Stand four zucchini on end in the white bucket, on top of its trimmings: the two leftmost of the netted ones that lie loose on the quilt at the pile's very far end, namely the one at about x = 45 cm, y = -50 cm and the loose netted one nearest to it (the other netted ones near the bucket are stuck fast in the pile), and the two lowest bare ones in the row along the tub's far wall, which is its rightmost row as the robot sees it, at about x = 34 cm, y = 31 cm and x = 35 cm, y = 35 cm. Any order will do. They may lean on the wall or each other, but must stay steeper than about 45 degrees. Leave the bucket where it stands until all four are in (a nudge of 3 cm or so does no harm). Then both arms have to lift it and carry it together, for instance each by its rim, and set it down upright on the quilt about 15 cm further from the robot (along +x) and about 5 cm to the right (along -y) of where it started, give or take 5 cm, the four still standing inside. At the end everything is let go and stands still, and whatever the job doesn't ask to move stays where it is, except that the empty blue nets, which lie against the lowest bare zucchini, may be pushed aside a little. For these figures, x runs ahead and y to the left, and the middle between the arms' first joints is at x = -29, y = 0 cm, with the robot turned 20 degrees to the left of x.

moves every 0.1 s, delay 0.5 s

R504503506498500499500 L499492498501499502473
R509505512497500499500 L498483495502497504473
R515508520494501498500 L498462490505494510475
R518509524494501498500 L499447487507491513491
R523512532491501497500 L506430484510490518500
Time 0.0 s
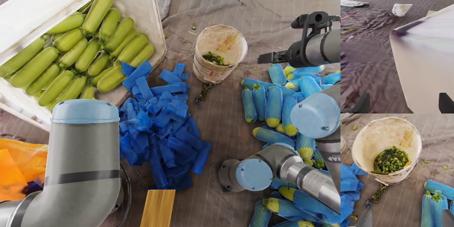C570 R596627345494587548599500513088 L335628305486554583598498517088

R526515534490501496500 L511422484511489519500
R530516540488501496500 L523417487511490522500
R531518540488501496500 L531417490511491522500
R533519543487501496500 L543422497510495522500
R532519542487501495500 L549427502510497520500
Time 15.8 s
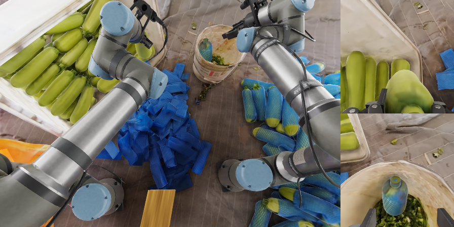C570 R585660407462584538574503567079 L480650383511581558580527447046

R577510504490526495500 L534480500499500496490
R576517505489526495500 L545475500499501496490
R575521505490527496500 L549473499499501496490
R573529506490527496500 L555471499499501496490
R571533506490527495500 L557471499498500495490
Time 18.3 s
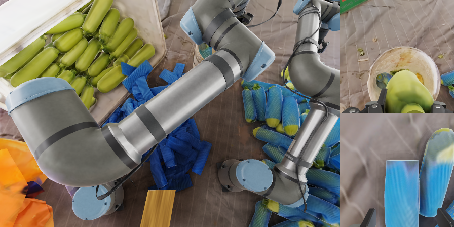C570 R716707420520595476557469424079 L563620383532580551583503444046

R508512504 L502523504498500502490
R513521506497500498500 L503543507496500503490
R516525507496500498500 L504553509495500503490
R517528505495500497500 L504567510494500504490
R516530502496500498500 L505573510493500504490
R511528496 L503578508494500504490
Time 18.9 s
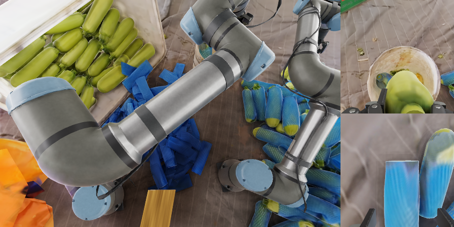C570 R718709420521595476557468424079 L563623383531581550582503444046

R508525494 L502577506495500504490
R505518494 L501568503496500503490
R505512497 L500560502496500503490
R504507497 L500543501
R503507497 L499534501
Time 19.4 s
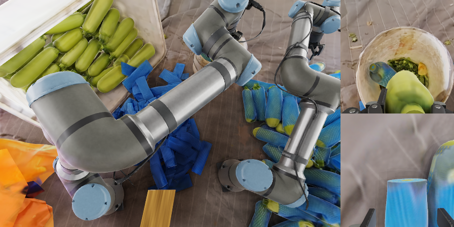C570 R724720422524593471556462426079 L565652387527587542582502443046

R502503499 L500517501
L499509500
hold
hold
R501502499
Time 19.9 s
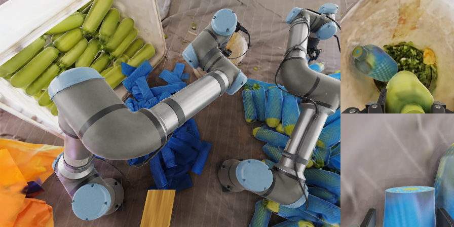C570 R725727420524592470556462426079 L566676388524589538582503443046

hold
hold
hold
hold
R500500500500500500460 L500500500500500500514
R500499500500500500460 L500499499500500500514
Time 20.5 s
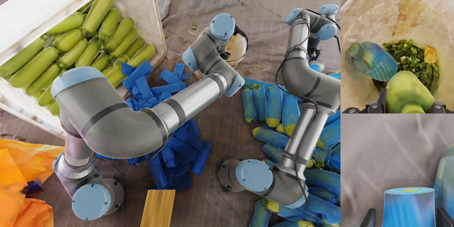C570 R726727420524593470556462426079 L565678388524589538582503443046

R500499500500500500460 L500500500500500500514
R499499499499500500460 L500500499500500500508
R499499499499500500460 L498493497501500499500
R499499499499500500460 L497486494
R495490503501500500460 L494475490503500498500
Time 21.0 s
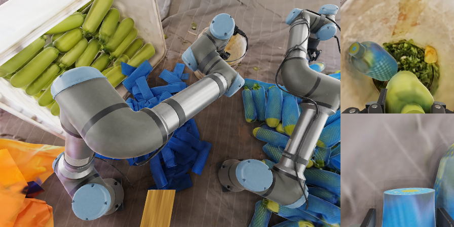C570 R726727420524593471556462426064 L565678388524589538582503443051

R491481507503500500490 L493471487504500497500
R484465510506500501490 L489463483505500496500
R481454510508499501490 L488459482505500496500
R478443509510499502490 L478458482505500497500
R477439509510499502490 L470461483505500498500
